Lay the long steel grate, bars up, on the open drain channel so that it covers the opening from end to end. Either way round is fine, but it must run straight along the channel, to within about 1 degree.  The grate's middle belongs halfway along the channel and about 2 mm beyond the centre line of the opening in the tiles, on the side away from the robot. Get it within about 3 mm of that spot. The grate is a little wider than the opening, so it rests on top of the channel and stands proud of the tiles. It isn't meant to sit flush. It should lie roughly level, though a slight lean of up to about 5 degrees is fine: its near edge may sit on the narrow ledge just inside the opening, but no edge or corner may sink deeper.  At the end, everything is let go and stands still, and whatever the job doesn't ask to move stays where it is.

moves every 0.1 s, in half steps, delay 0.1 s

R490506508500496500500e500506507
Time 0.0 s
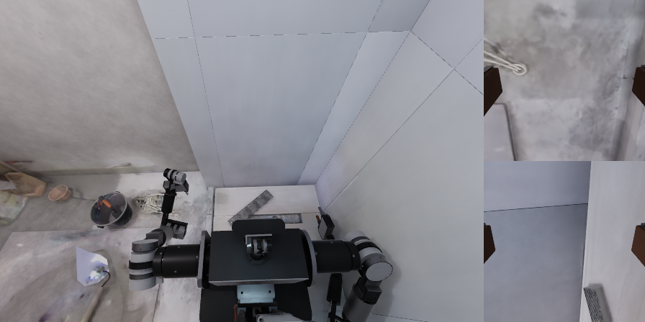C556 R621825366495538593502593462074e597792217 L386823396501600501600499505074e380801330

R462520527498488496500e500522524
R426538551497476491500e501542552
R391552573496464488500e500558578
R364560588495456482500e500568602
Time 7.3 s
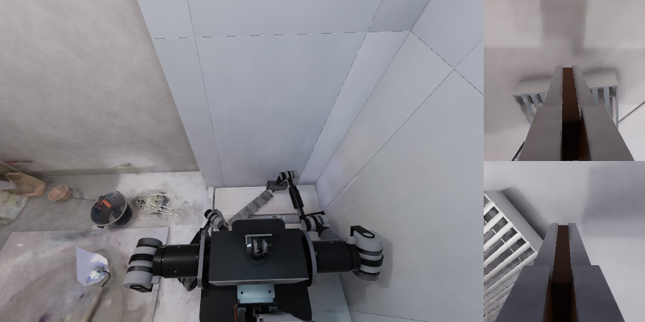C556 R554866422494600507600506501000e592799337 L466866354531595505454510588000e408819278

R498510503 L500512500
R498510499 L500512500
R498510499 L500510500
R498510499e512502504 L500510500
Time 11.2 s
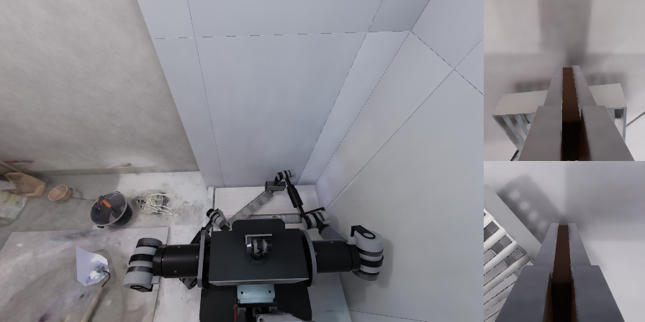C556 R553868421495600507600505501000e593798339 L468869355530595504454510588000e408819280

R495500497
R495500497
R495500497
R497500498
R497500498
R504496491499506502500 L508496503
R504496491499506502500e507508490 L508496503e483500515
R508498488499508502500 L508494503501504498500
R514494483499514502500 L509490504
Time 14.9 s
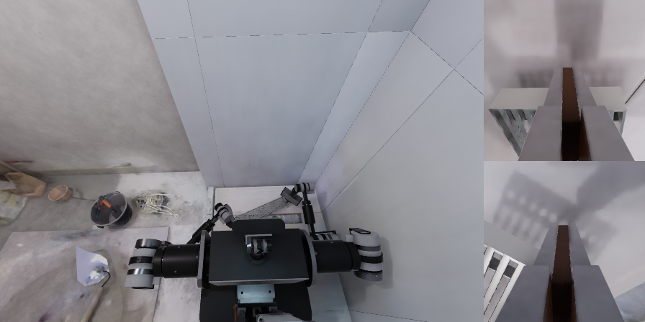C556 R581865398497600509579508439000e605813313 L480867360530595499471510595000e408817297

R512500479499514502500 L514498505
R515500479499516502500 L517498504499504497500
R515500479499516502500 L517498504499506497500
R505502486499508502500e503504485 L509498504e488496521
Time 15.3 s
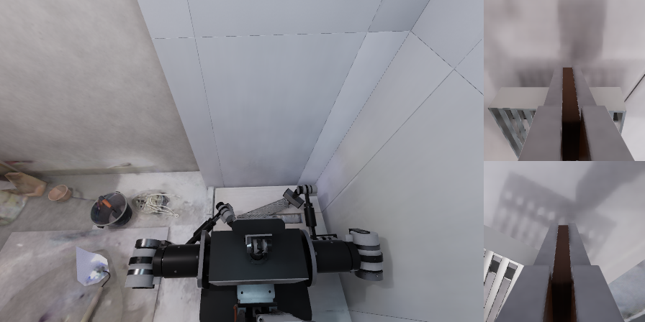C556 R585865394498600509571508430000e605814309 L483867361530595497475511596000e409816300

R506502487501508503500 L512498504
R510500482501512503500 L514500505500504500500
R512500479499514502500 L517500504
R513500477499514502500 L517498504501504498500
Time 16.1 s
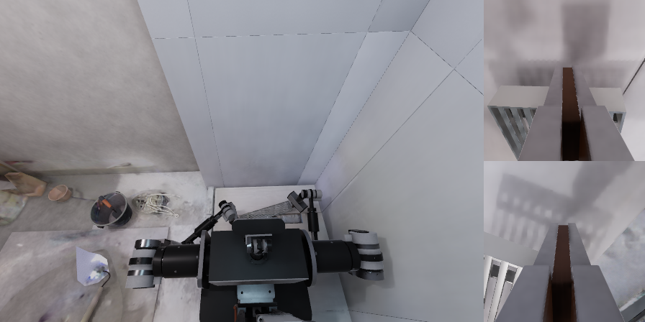C556 R591865388499600509558508419000e606816302 L487867363530595496480510597000e409815306

R511500481501512503500 L515498506501504498500
R504500488499506502500e499502487 L511500502e492494519
R505500486499508502500 L512500501498504499500
R508500481501514503500 L515500503
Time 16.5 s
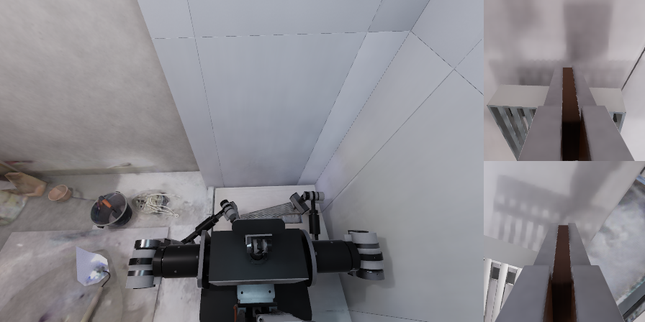C556 R594865385499600509551509414000e606817298 L489867364530595495482510598000e409814309

R513500477501516503500 L518498505501504498500
R505500486499508502500e499502487 L512498504e492494519
R501500488499506502500 L509498501500504500500
R506500485501510503500 L512500504
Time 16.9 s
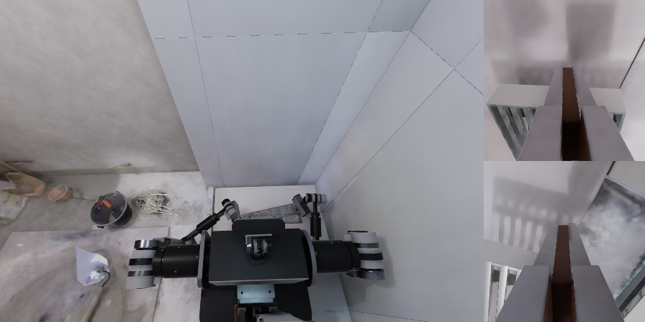C556 R597865382499600509543509410000e606817295 L491867365530595495484510598000e410812312

R510500478501514503500 L517500504498504499500
R511500476499516502500 L518498505499506497500
R511500476499516502500 L518498505
R507500483501512503500 L515500503500504500500
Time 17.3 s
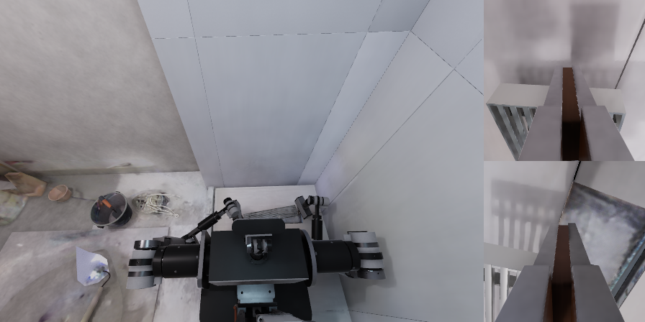C556 R600865377500600509532509406000e605817291 L494867366530595494488510599000e411811315

R507500483501512503500 L515500503
R502500489499506502500e497500491 L511498502e495492518
R501500488499506502500 L511498502500502500500
R503500485501510503500 L512500504500504500500
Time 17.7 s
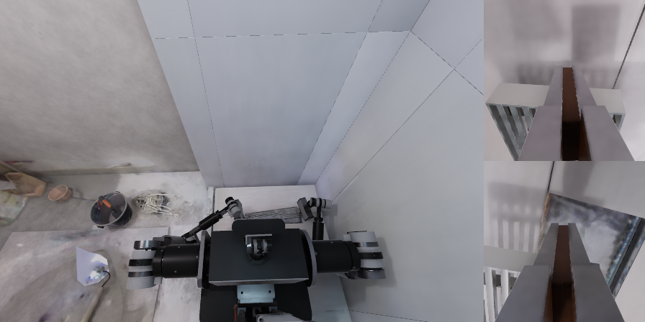C556 R602865375500600509526509404000e605817288 L496867367529595493490510599000e412810317

R506500485501512503500 L515500503
R505500486501510503500 L513500502499502497500
R503500485499508502500 L512498501
R501500488499506502500 L509498501500502500500
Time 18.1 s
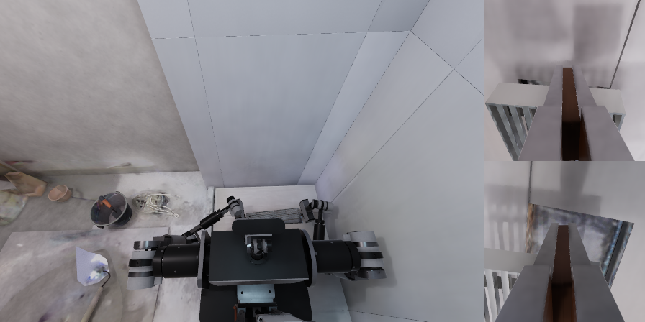C556 R605865371500600509518509402000e604817285 L498867368529595493492510599000e414809319

R500500493501506503500 L511500502
R500500490501506503500 L511502502498502499500
R500500490501506503500 L509502501
R498502492501506503500 L509500501
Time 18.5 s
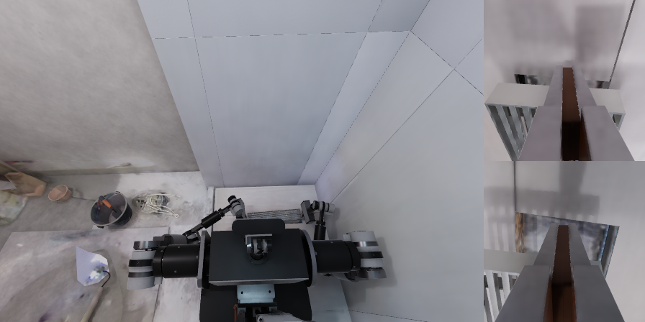C556 R606866370500600510513509401000e604817283 L500867368529595492493510599000e415808320

R497502493 L507500500500502500500
R497500493500504500500 L507500500
R497500493 L507500500
R496500495501504503500 L507502500
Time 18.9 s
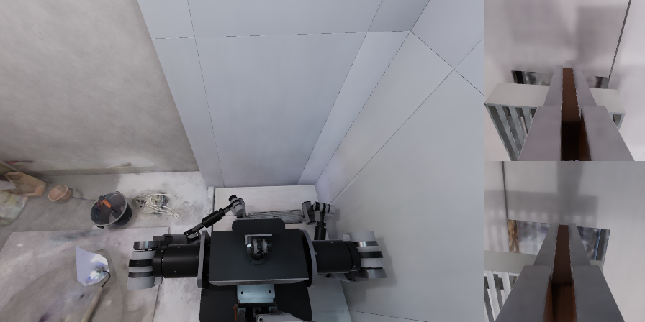C556 R607866368501600510510509401000e603817281 L501868369529595492494510599000e416808321

R496500495 L507502500
R495500497 L506500499499502497500
R495500497499502502500 L506500499
R495500497 L506500499
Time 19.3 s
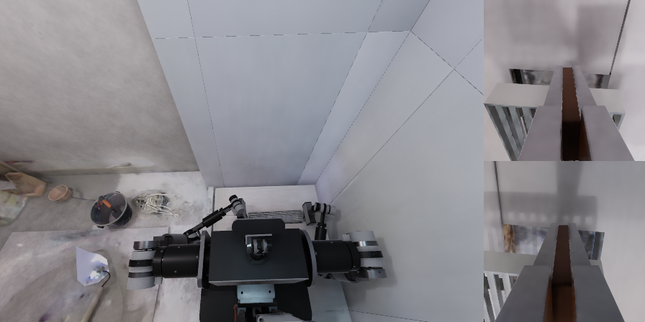C556 R608866367501600509507509401000e603817280 L502868369529595492496510599000e416807321

R495500497501502503500 L506500499
R496500495501504503500 L507500500
R496500495 L506500499
R495500497502502501500 L506500499
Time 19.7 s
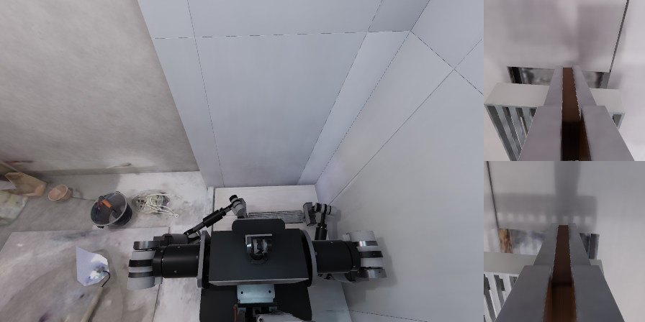C556 R609866366501600509505509401000e603817280 L502868369529595492496510599000e417807321

R495500497 L506500499500502500500
R495502497499502502500 L506500502
R495500497 L506500502
R494500498 L506500499
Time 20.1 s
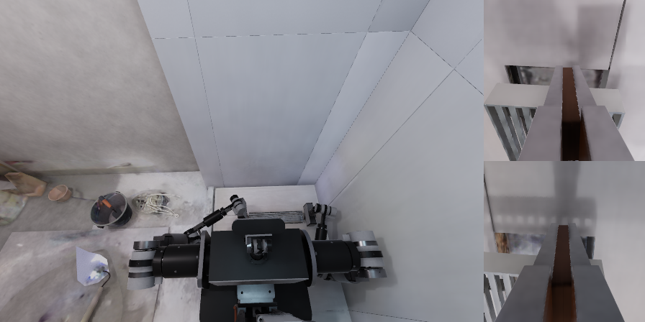C556 R609866366501600509503509400000e603817279 L503868369529595491497510599000e417807322

R494500498 L504500498
R493500500
R493498500
R493498500
R493500500
R493500500
R493500500
R493500500
R493504503 L502502497
R492510504 L502504497
R491512503 L502506497
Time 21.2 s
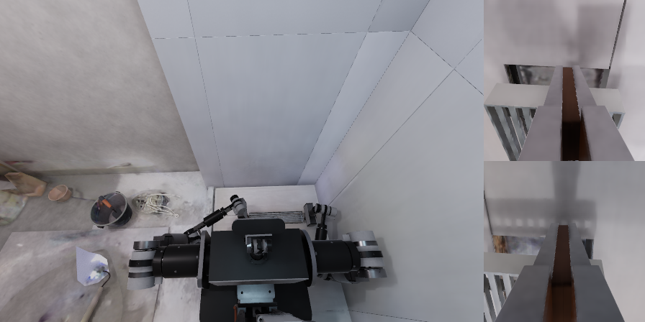C556 R609868366501600509503509400000e603817279 L503869369529595491497510599000e417807322

R491510503 L501506498
R492508502 L501506498
R492508502 L502504497
R493508500 L502504497
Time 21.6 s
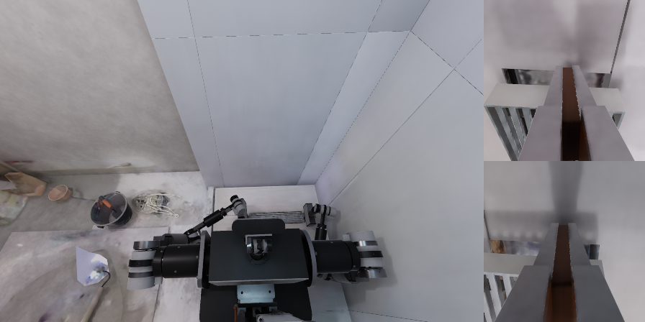C556 R609870367501600509503509400000e603817278 L503870369529595491497510599000e417807321

R493506500 L501504498
R493506500
R493506500 L501502498
R493504500
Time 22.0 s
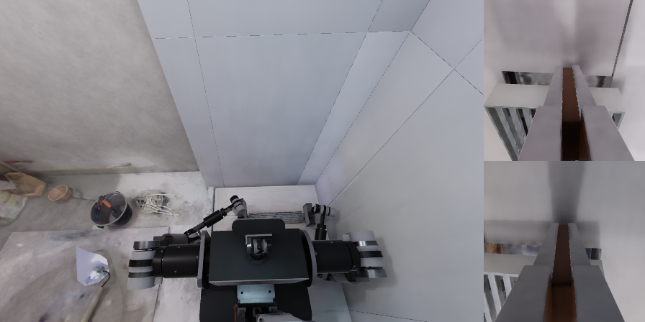C556 R609871366501600509503509400000e603817278 L503870369529595491497510599000e417807321

R493504500 L501502498
R493504500
R493504500 L501502498
R493504500 L501504498
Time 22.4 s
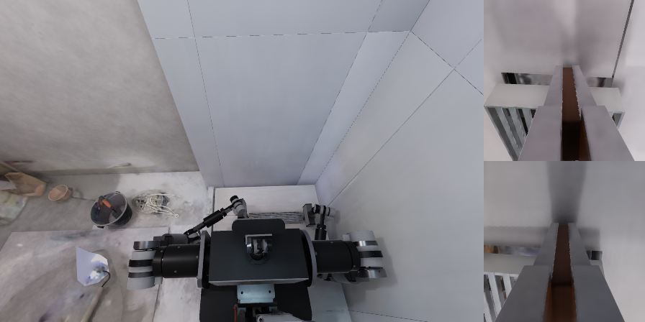C556 R609872367501600509504509400000e603817278 L503871369529595491497510599000e417807321

R493502500
R494502501
R494504501 L500504500
R496504499 L498506499
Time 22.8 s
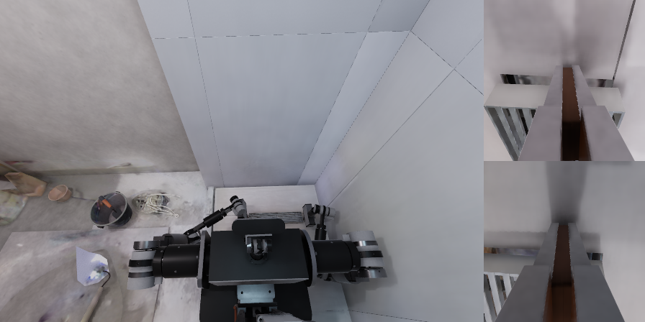C556 R609873367501600509504509400000e603817278 L503871369529595492497510599000e417807321

R496502499
R496502499
R497504501 L501504498
R497504501 L498504499
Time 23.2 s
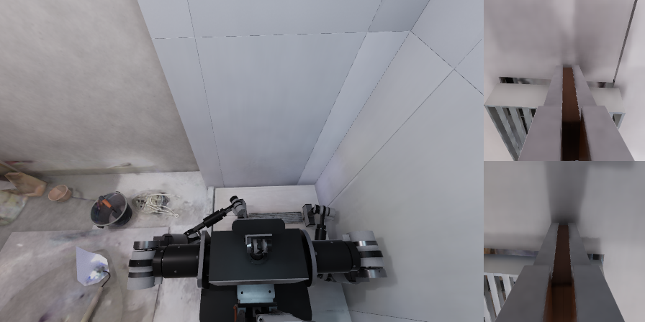C556 R609873367501600509504509401000e603817278 L503872369529595491497510599000e417807321

R496502499
R496500499
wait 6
R498500499
R500500500 L497502498
R503500499 L494502498
R504500501 L491502499
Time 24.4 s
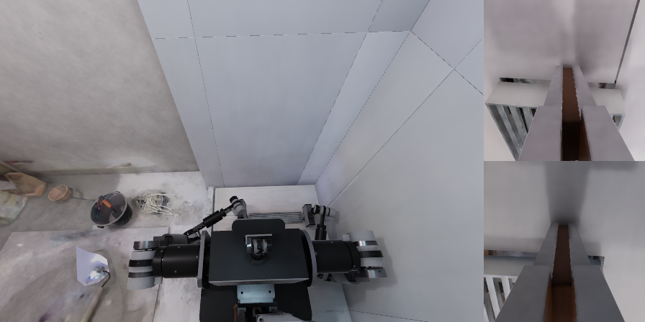C556 R609874367500600509504509401000e603817278 L503872369530595491497510599000e416807321

R504494501 L490496500
R504490501 L493492500
R504476501 L494480501
R502464501 L497468501e507500497
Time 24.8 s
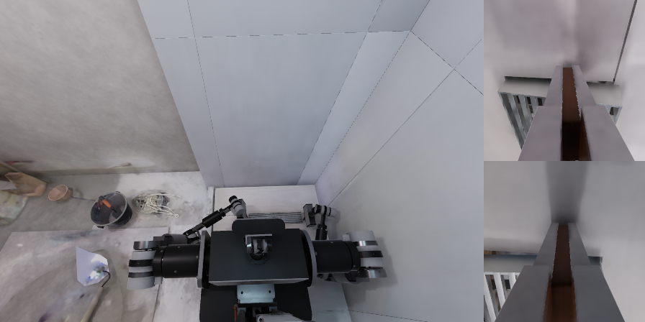C556 R610871366500600509504509400000e604817279 L502869369530595491497510599000e416807321

R499450502500502500540 L497452501500500500540e509498501
R499438502500502500540 L498440499500500500540
R501438503503500499540 L499440502500498500540
R501440503503500499534 L499444502500498500534
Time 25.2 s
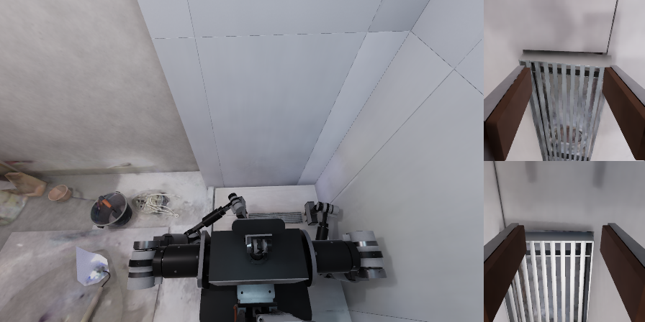C556 R610859366500600509503509400052e604817282 L502857368530595491497510599052e417807322

R501466503500500500522 L499470502500500500522
R499492504500500500506 L499494502500500500505
hold
hold
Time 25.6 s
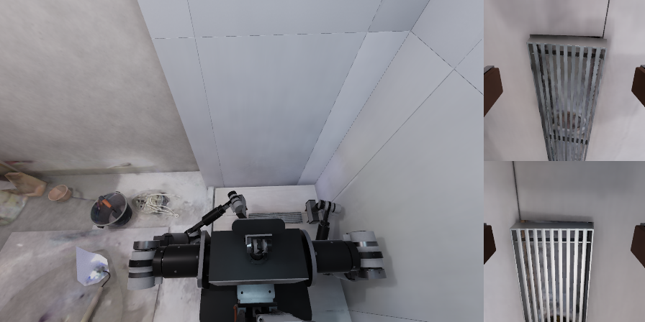C556 R610855367500600509503509400074e604817285 L502853369530595491497510599074e418806323

hold
hold
hold
hold
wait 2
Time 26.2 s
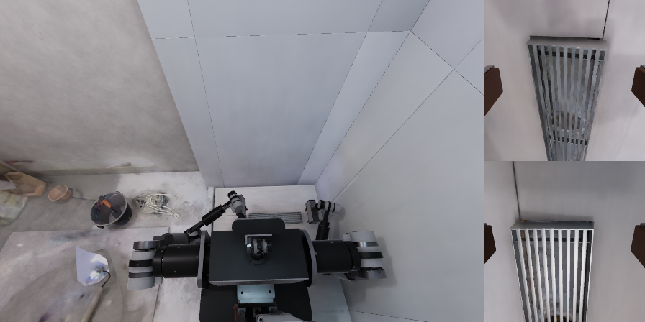C556 R610855367500600509503509400074e604817285 L501853369530595491497510599074e418806323

hold
hold
hold
hold
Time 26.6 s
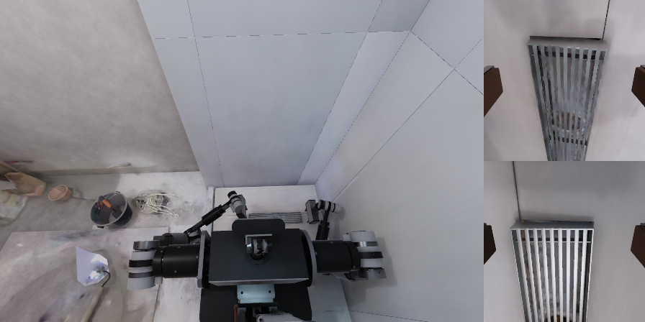C556 R610855367500600509503509400074e604817285 L501853369530595491497510599074e418806323

hold
hold
hold
hold
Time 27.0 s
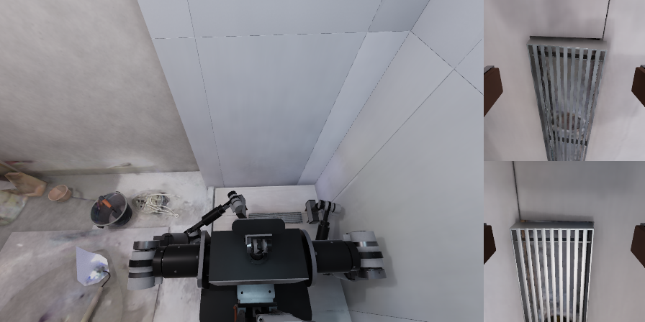C556 R610855367500600509503509400074e604817285 L501853369530595491497510599074e418806323

hold
hold
hold
hold
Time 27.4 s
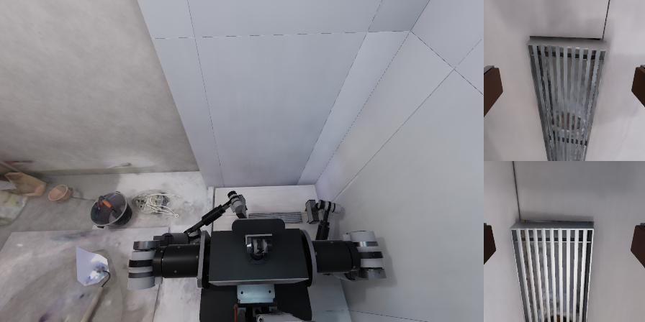C556 R610855367500600509503509400074e604817285 L501853369530595491497510599074e418806323

done
